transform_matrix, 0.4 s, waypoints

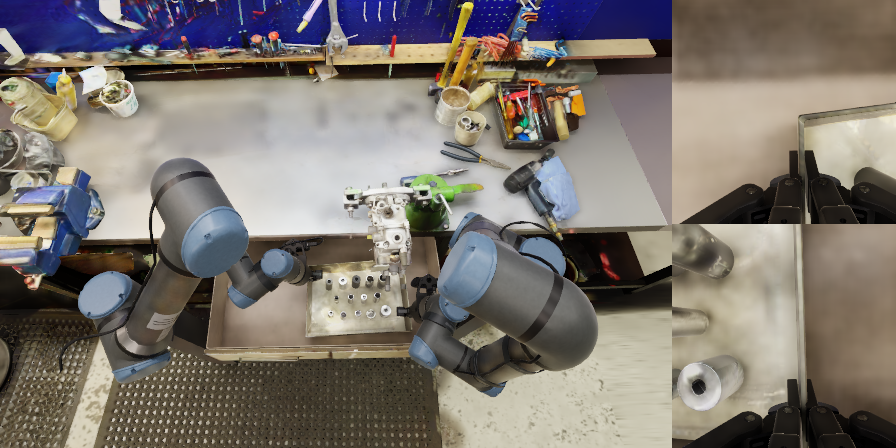R -25 -246 -138, 18 21 -96, -7 -97 -22, 4. L 115 59 -141, 15 -23 -96, -7 -97 22, 4. Camera -278 -10 1069, 44 -2 -90, -7 -100 -1
right matrix: 0.982 -0.065 0.176 -0.025 -0.102 -0.973 0.209 -0.246 0.157 -0.223 -0.962 -0.138; gripper: 0.004
left matrix: 0.986 -0.073 0.152 0.115 -0.036 -0.972 -0.231 0.059 0.165 0.222 -0.961 -0.141; gripper: 0.004

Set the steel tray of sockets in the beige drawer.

right matrix: 0.983 -0.064 0.172 -0.027 -0.100 -0.972 0.210 -0.245 0.154 -0.224 -0.962 -0.145; gripper: 0.000
left matrix: 0.986 -0.070 0.152 0.116 -0.034 -0.973 -0.229 0.058 0.164 0.221 -0.961 -0.148; gripper: 0.000
